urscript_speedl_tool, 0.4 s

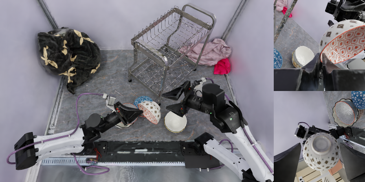R 115 644 317, -74 40 53, 29 91 -28, 78. L -9 698 293, 85 -22 47, 23 -66 -72, 4. Camera 954, -3 87 50, 100 3 0

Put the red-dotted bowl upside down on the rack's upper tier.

speedl(in_tool([-0.001, 0.003, 0.004, -0.01, 0.01, 0.00]), a=5) # right
rq_move(29) # right
speedl(in_tool([0.000, -0.001, 0.000, 0.00, -0.01, 0.00]), a=5) # left
rq_move(255) # left
